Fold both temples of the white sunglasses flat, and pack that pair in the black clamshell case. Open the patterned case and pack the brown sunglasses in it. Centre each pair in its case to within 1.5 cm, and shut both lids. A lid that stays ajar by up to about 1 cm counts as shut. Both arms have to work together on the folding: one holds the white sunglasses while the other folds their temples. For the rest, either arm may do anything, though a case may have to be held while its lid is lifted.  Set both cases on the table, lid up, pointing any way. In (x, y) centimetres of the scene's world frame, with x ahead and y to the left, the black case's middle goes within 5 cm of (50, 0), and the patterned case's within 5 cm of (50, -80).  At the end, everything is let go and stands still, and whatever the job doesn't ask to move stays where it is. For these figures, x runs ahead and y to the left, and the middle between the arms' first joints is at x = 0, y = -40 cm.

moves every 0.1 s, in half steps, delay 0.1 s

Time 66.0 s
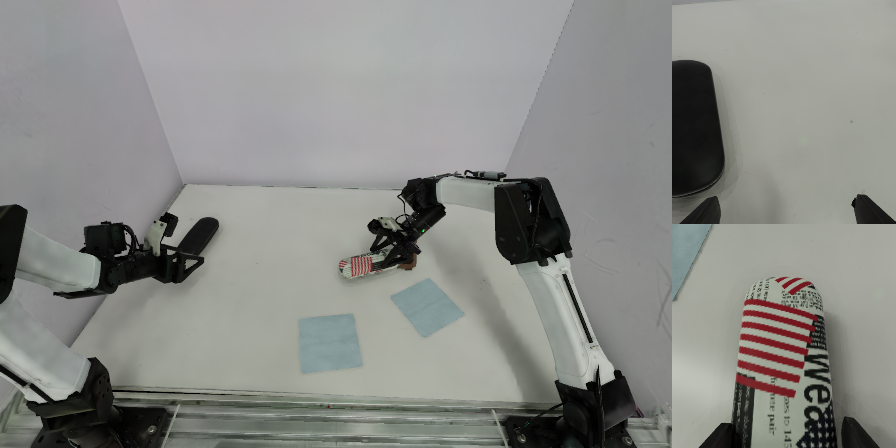C541 R529652394428566477472503596057 L417641383558548566580485441074

R438446444514546508490 L654468425504610478500
R426444443518554511490 L648476419498608477500
R428454446516560510490 L644482410494608478500
R435464449514566510490 L640480403490606477500
R440468453512568509490 L636472402490606477500
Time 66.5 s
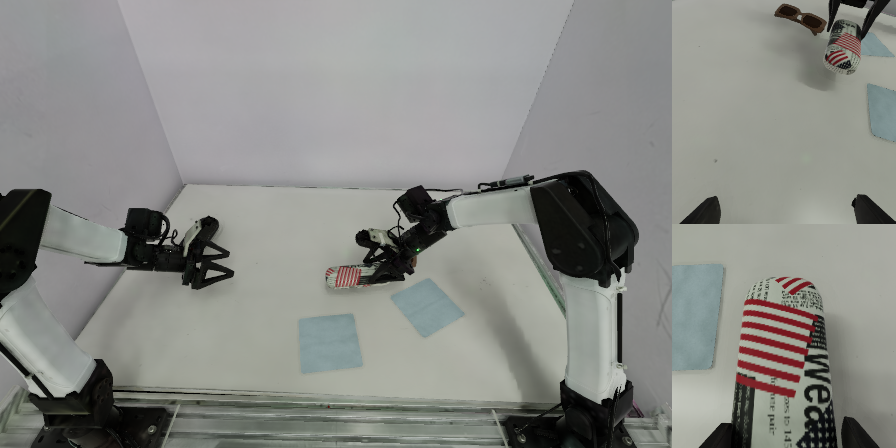C541 R520648374427568496497502600057 L443637374590541518526484405074

R442470453512570509490 L630468402489604478500
R444468452511572511490 L628466414495602478500
R448466453513572512490 L630464425500600477500
R448466445511568513490 L616484444504572478500
R448466439511564513490 L604500459510544480500
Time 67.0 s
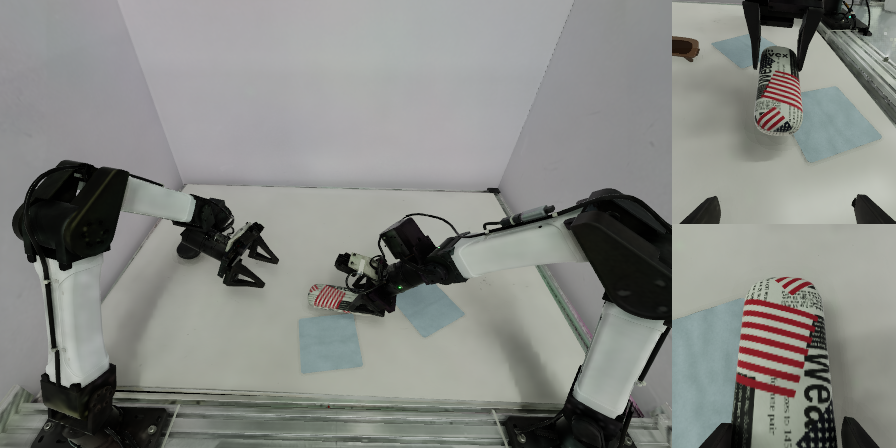C541 R510648354432571519528501596057 L467636368587536466467492406074

R460468463509546515490 L577510444495522486500
R476472488509528515490 L553508440486508492500
R493474517509520515490 L531498461483500495500
R502476530511516513490 L520482478485498494500
R502476525511512513490 L514466493491498494500
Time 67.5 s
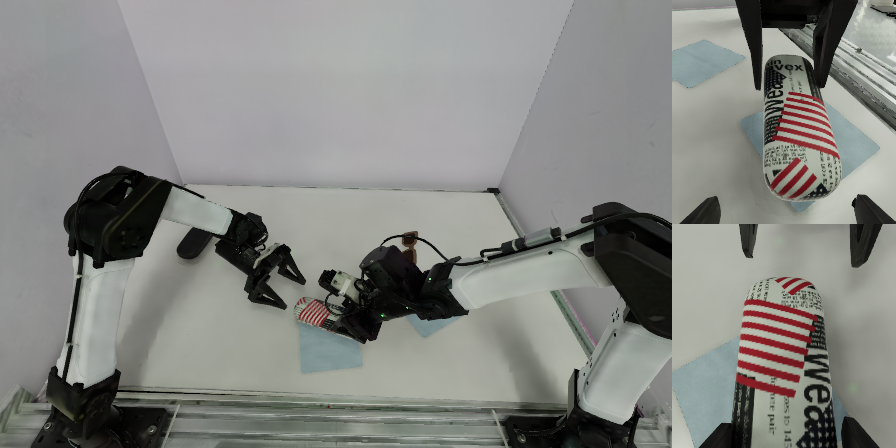C541 R504647345435571527540502592057 L477644359583535457456492410074

R500476523511510513490 L510462492491500494500
R499476520511508511490 L509462488489500493500
R499474520511508511490 L507462488489500493500
R497474518511508511490 L505466489491500495500
R493476517510506511490 L503476490492500498500
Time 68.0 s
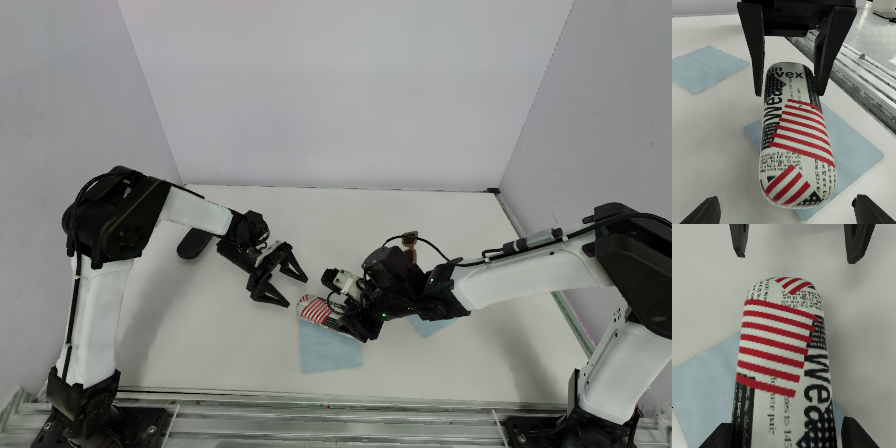C541 R505647346435570530542501591057 L478640360585532458457493410074

R491480512508504510490 L500490492492500500500
R492488508505500505490 L500500494
R495496503 L501504496
L501506498
L500506500
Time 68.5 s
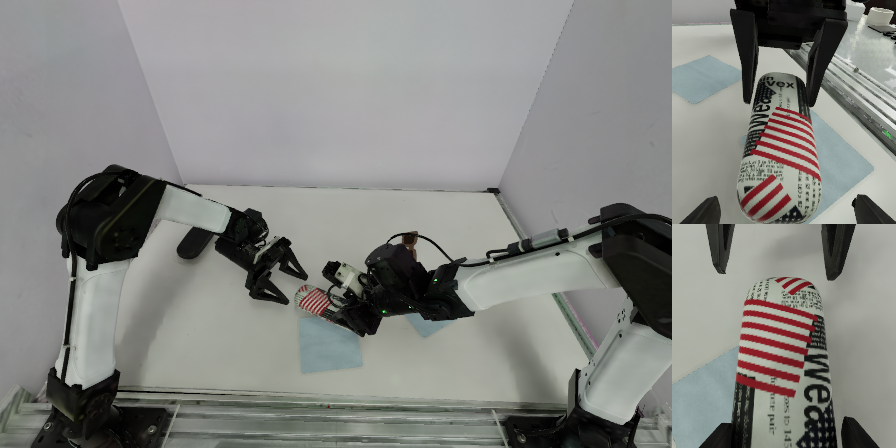C541 R504644348432566533544500590057 L478638359585530456457490410074

R501504498 L500506500
R501504498 L499506502
R501504498 L499506502
R501504498 L499506502
R501504498 L499506502
L499504502
L499506502
L499504502
L514514504505500495500
L523522506511500490500
L531528508512498487500
L526528505509498488500
L518526503504498493500
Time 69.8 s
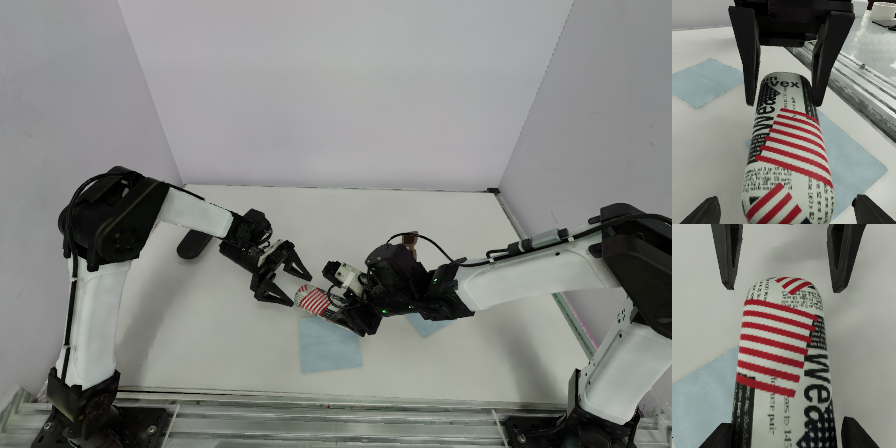C541 R504644348432566533544499590057 L481641359586529458457496410074

L512522501499498496500
L506524493
L504526486492500500500
L502526486491502502500
L504524486491502502500
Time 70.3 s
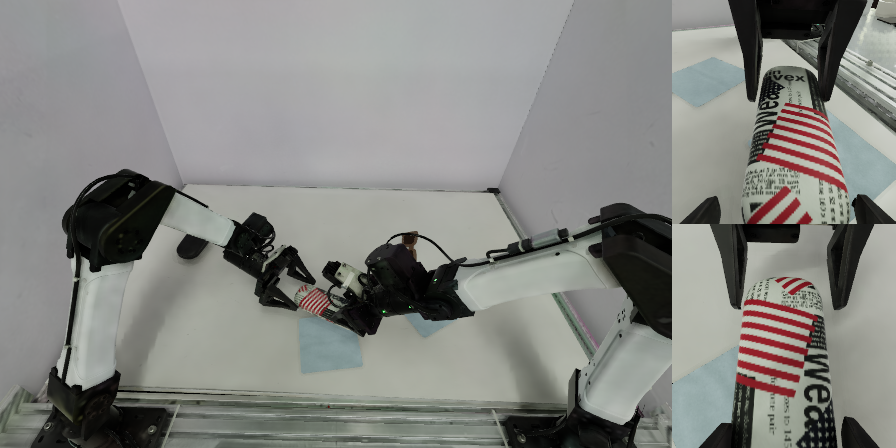C541 R504644348433566533544499590057 L482644358586529458458496409074

L503520488494500500500
L502512492
L500510494
L499506496
L499504496
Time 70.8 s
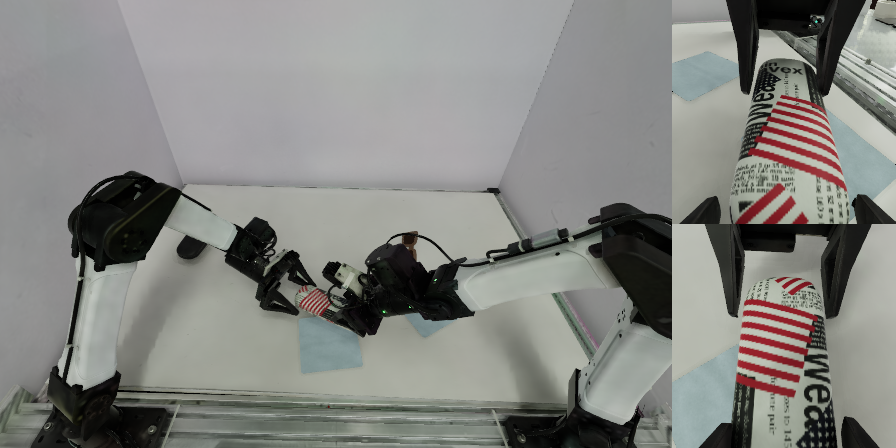C541 R504644348433566533544499590057 L483645357586528458458494410074

L499506496
L499504496
hold
hold
hold
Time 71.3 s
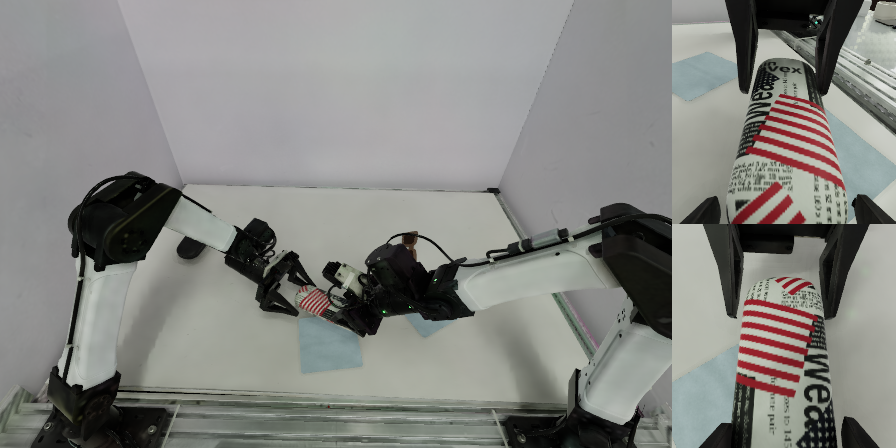C541 R504644348433566533544499590057 L482646357586528458458494410074

hold
L501502498498500499495
L501504498498500501495
L500502500499500502493
L500502500500502500493
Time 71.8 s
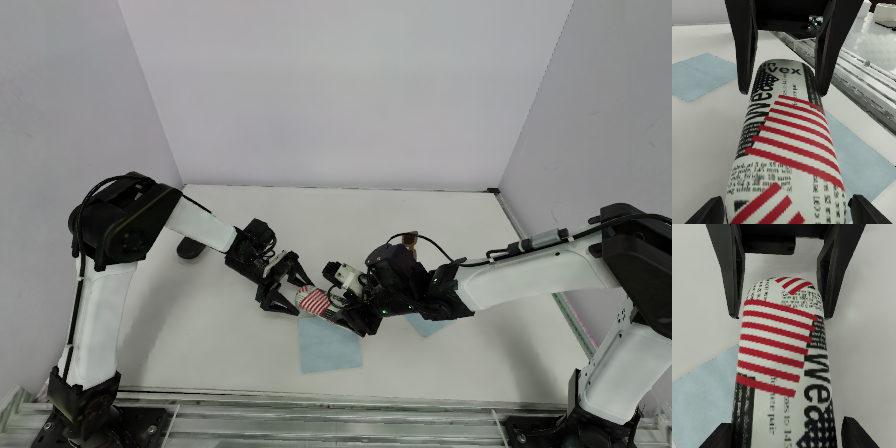C541 R504644348433566533544499590057 L482646357586527458458493410069

L500500500500500500493
L501500502502500501493
L501496502502500499493
L501496502502500499493
L501496502502500499493
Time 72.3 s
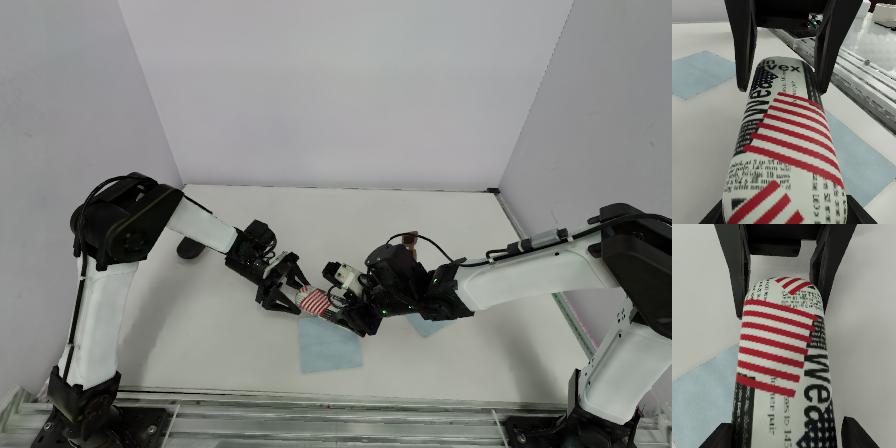C541 R504644348433566533544499590057 L482647357586527457458492410056

L501496502502500501493
L501496502502500501495
L501496502502500501495
L501496502502500499506
L501496502
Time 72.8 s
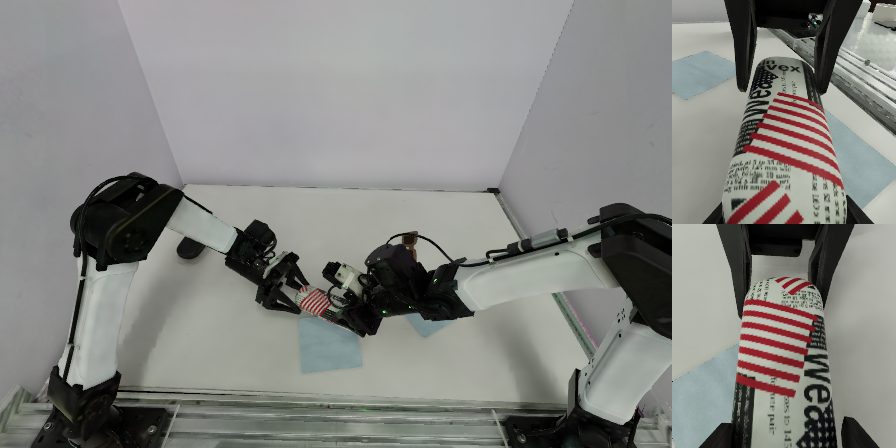C541 R504644348433566533544499590057 L482647357586527457458492410055

L501496502
L501496502
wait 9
R498496493488498507490
R495494486474496512490
R493490486462494519490
R494486484451494522490
R494482484446494525490
R494482484443494526490
R491482485441494528490
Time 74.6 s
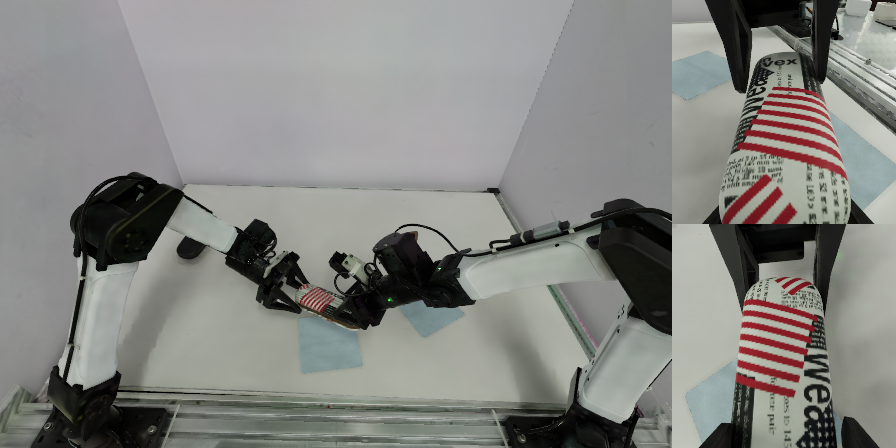C541 R505643349425563519543525587057 L483646357586528458458493410055

R491480487441494528490
R493478488440494530490
R492478490442494530490
R492478492442494530490
R491476494442494530490
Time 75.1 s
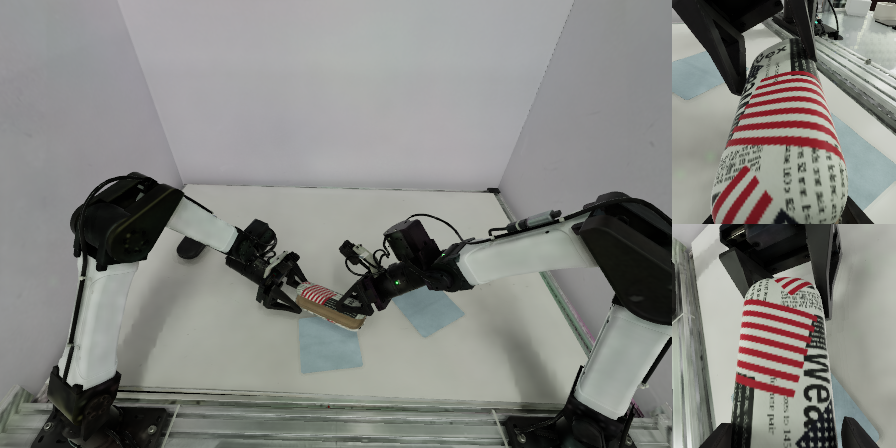C541 R505640350415553501536556574057 L483646357586528458458493410055

R491474495442494530490
R490474497444494531490
R490472499444494531490
R491470502446494531490
R493468504448494532490
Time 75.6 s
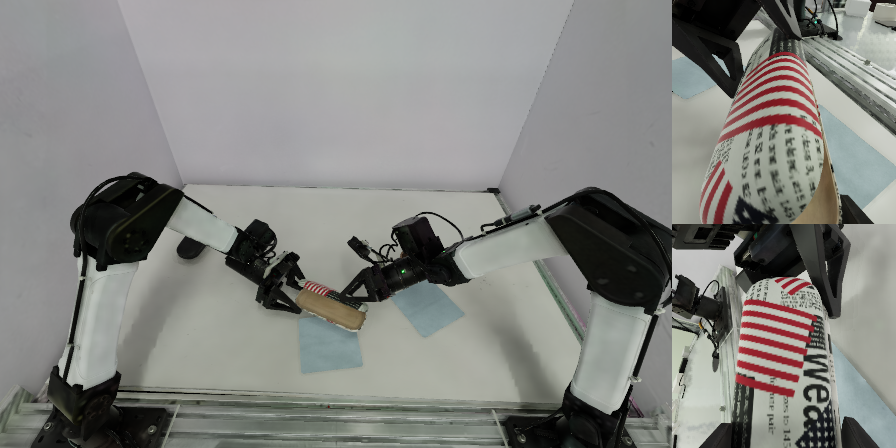C541 R506639352408537486525582552057 L483646357586528457458492410055

R492466506450496532490
R496482507450498526490
R500498506447502519490
R498500501463502513490
R497498495478502506490
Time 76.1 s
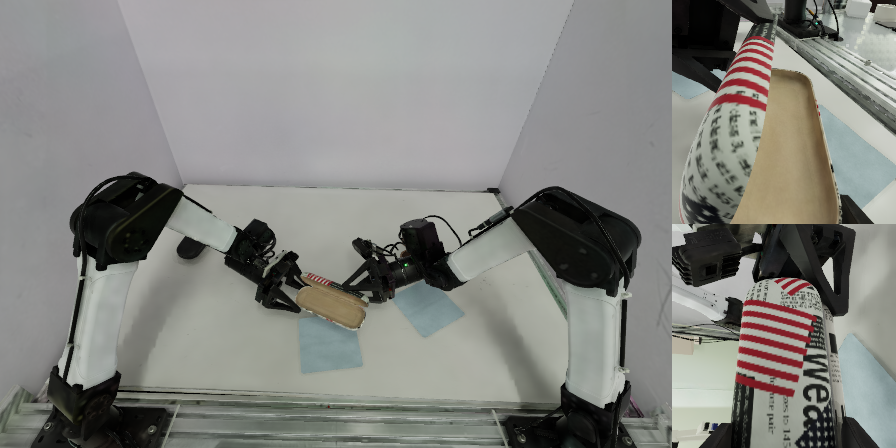C541 R507637354404517477512596524057 L482646357587527458458493409055

R496498493487502503490
R496500491492502500490
R496502491
R496504493 L501504498
R496506493 L501504498
